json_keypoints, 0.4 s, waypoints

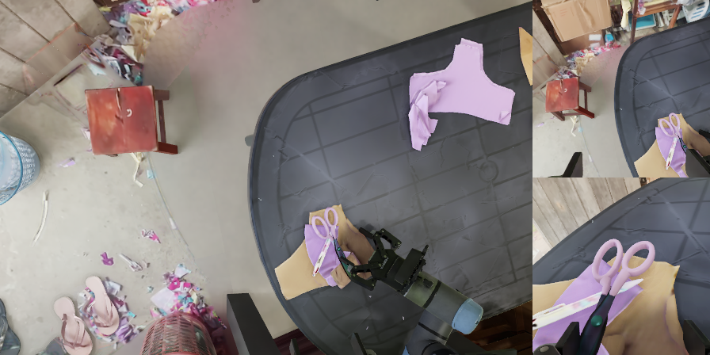R 405 134 12, 45 70 -55, 71 -65 -25, 88. L 371 361 428, 46 0 -89, 1 -100 1, 88. Camera 635 569 956, -7 -22 -97, 2 -97 22
{"right": {"points": [351.3, 50.0, 78.0, 367.1, 169.5, 25.4, 443.9, 99.1, -1.5]}, "left": {"points": [316.3, 360.9, 534.3, 371.7, 307.0, 427.9, 370.9, 414.5, 427.4]}}

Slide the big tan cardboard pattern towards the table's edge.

{"right": {"points": [350.4, 52.0, 78.8, 365.9, 171.3, 25.6, 442.6, 100.8, -1.4]}, "left": {"points": [316.3, 360.9, 534.3, 371.7, 307.0, 428.0, 370.9, 414.5, 427.4]}}
